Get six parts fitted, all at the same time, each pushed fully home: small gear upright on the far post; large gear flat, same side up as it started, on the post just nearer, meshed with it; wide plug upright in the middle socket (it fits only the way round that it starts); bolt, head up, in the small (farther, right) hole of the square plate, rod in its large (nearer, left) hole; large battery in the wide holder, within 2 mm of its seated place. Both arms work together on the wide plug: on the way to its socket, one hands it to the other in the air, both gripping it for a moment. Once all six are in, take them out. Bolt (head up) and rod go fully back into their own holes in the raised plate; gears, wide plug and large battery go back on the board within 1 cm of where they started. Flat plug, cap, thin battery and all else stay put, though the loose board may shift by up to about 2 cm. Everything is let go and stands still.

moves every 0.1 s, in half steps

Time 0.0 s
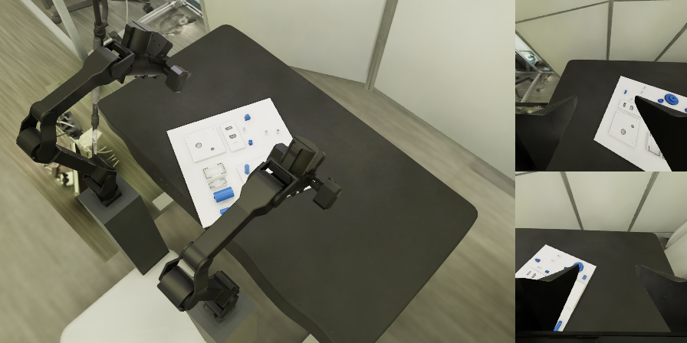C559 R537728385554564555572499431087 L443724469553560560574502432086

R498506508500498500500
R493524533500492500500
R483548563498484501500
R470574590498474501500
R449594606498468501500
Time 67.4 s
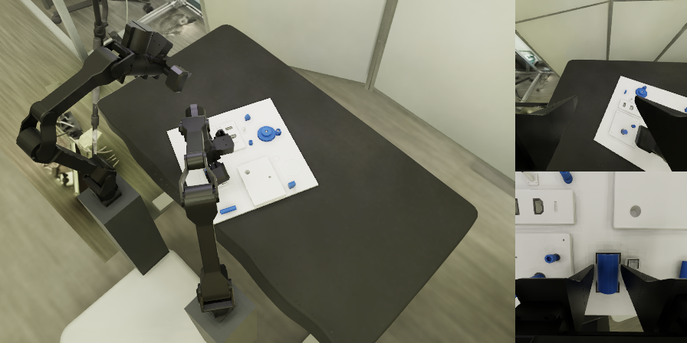C559 R468790423523597506539497408040 L443724469553560560573502432086

R498446501
R502440499
R535438480506494491500
R568434462511488484500
R587438450513486480500
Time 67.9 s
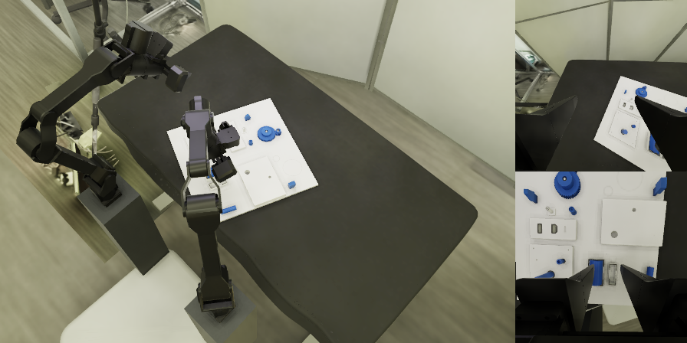C559 R477774418528595512543498410039 L443724469553560560573502432086

R587438450513486480500
R585436451513486480500
R583436452512486481500
R585438451512486481500
R585438451513486480500
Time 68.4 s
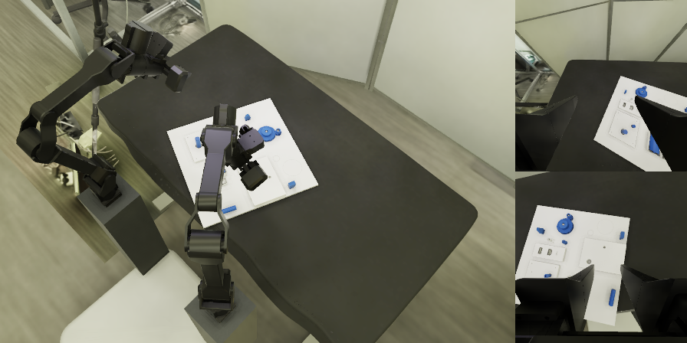C559 R498758406541587527554500416039 L443724469553560560573502432086

R585438451513486480500
R583438452512486481500
R583436452512486481500
R583436452514484481500
R583436452514484481500
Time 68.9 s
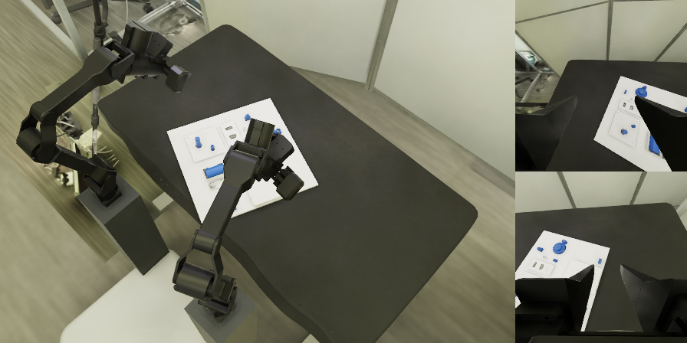C559 R520741394550576542565500424039 L443724469553560560573502432086

R583438452513486480500
R583438452513486480500
R583436452513486480500
R549462473507490489500
R515486493
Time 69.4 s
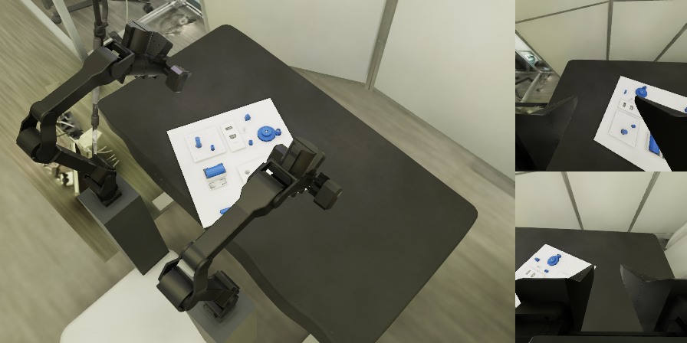C559 R537728385553564555573498431039 L443724469553560560573502432086

hold
hold
hold
L510502501
L537510503500504500500
L578522503497510499500
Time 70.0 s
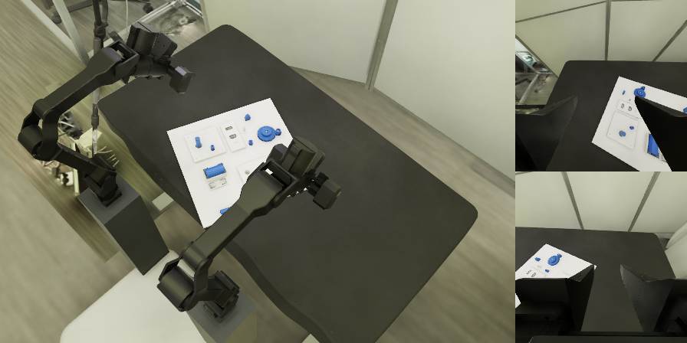C559 R537728385553564555573499431039 L448725469555560558572502430086

L617536497497514499500
L650552483497518499500
L676570460497520499500
L688586431496522500500
L689602399497522499500
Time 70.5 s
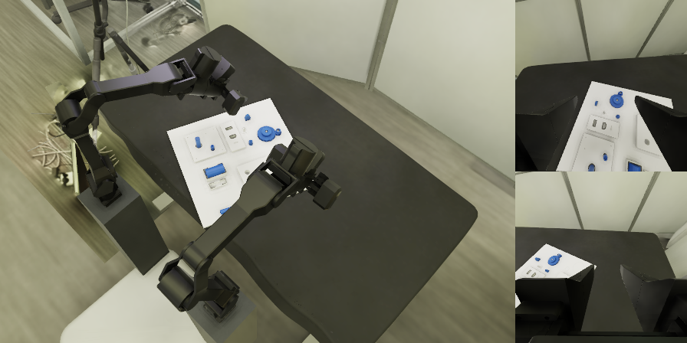C559 R537728385553564555573499431039 L489743459563562546559500419086

L681612371497524499500
L661620351499522498500
L633620340499522498500
L601612342499518498500
L574596359500516500500
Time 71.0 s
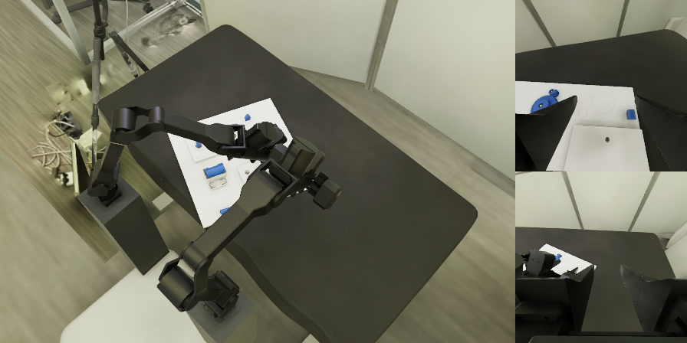C559 R537728385553564555573499431039 L523773421571563532542499409086

L546576393500512500500
L523546436499508498500
L508518476
L502504499
hold
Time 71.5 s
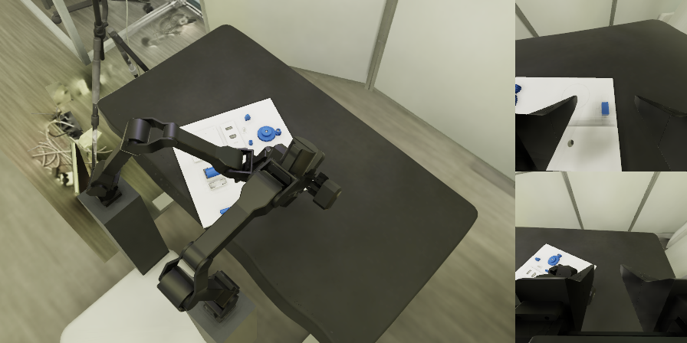C559 R537728385553564555573499431039 L527781410573562529538498407086

hold
hold
hold
L499510498503498501460
L499518498503496501460
L500522500501494502460
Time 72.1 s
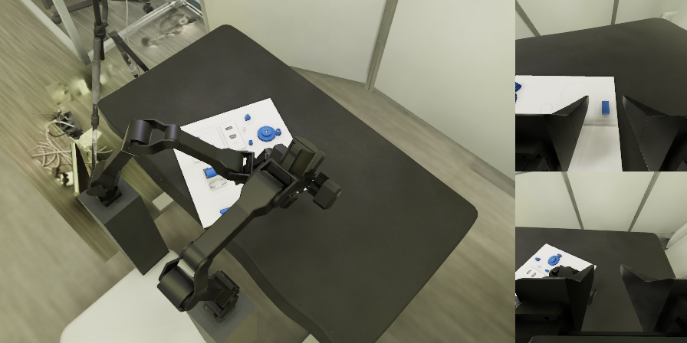C559 R537728385553564555573499431039 L527783409572562531539500408039

L500520500501496502476
L500516500
L498516501500498500500
L497516499
L498514501501496502500
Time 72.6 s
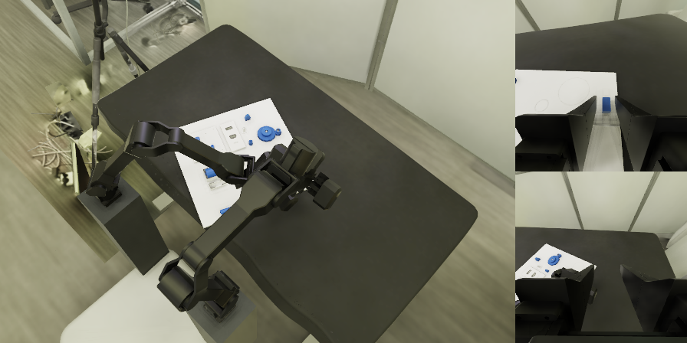C559 R537728385553564555573499431039 L527787410571562533542500409026

L500508500
L500506500
L500508500
L500510500
L498510501
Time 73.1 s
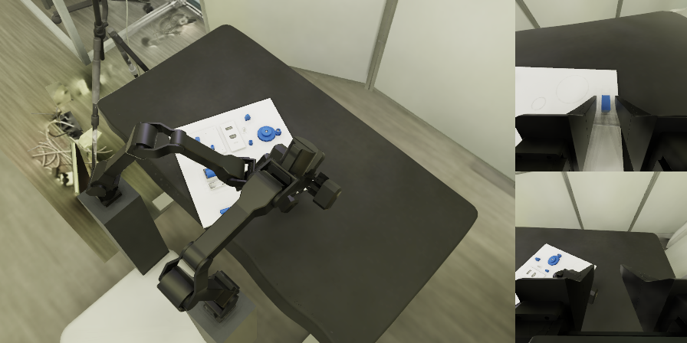C559 R537728385553564555573499431039 L527789409571562534543501410026

L500504500500500500474
L500500500500500500474
L500502500500500500488
L500502500500500500491
L500502500500500500491
L498500501500500500491
L498496501
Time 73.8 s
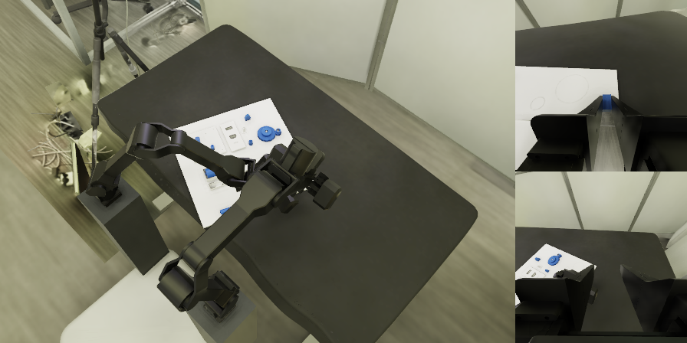C559 R537728385553564555573499431039 L527789409571562534543500410009

L498494504
L499490503
L498490501
L497488499
L496486500499502498491
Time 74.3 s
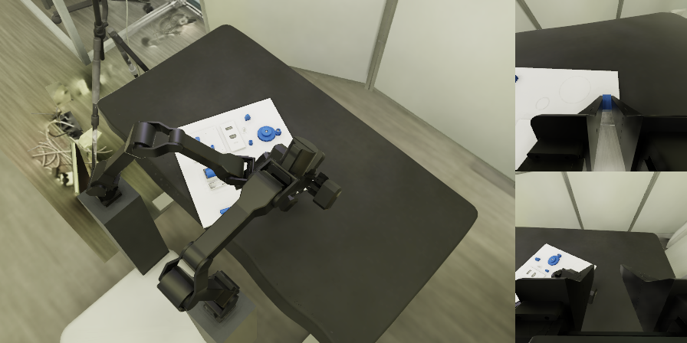C559 R537728385553564555573499431039 L526787410571562534543500410009

L497490502
hold
hold
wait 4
L498492501498502501491
L488468507494504502491
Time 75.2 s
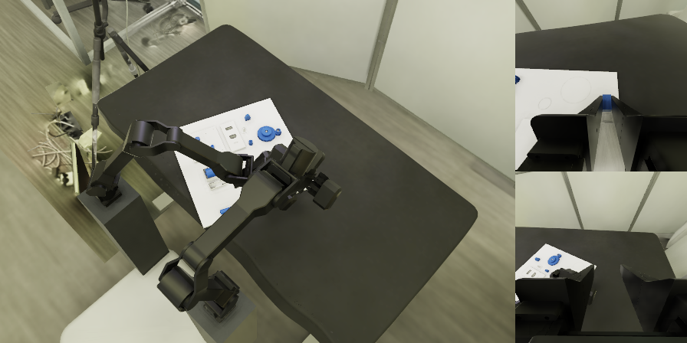C559 R537728385553564555573499431039 L526786410571562533542500409009

L474436519488508500491
L457406525485512498491
L436388526480516498491
L417380522479520497491
L399376516478522495491
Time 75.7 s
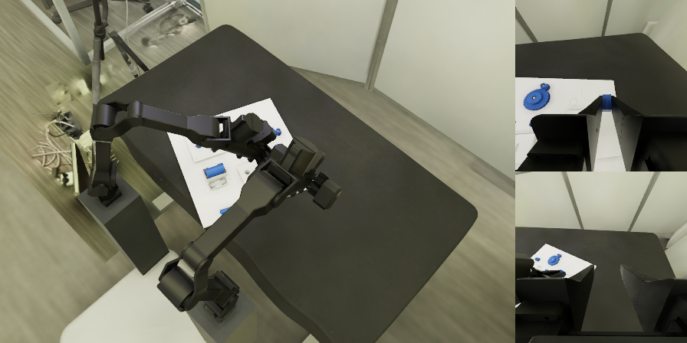C559 R537728385553564555573499431039 L512759416576564513530484406009

L387384505477522493491
L382396497479520492491
L385412490480518491491
L399430486486516492491
L422450485489512493491
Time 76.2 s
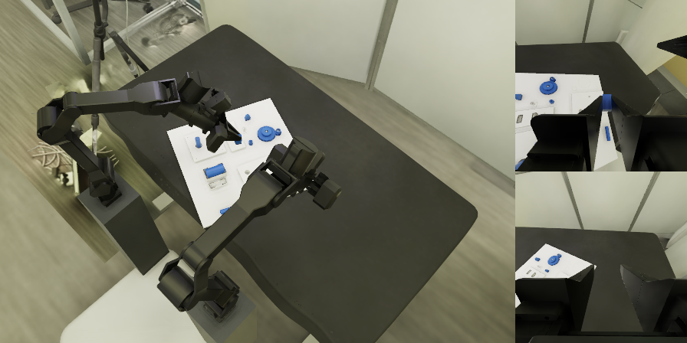C559 R537728385553564555573499431039 L485734415581558491514466407009

L452472488492508495491
L480492494
L496500498
hold
hold
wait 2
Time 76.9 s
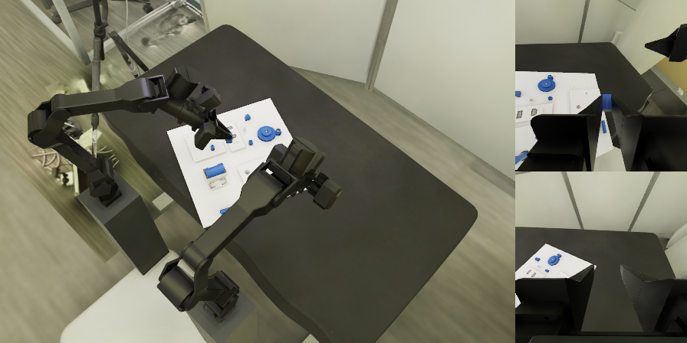C559 R537728385553564555573499431039 L481732413581557488511464407009

R490504504502498499522
R480510506503496498522
R474512507504494500510
R474512507504494500500
R477508505503494498500
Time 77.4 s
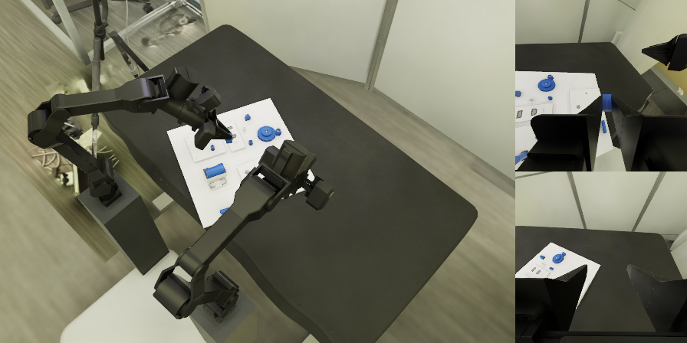C559 R532730387552562559575500434061 L481732413581557488511464407009

R477510505502494499500
R475512506502494499500
R474512507504494500500
R474512507504492500500
R479508504503494498500
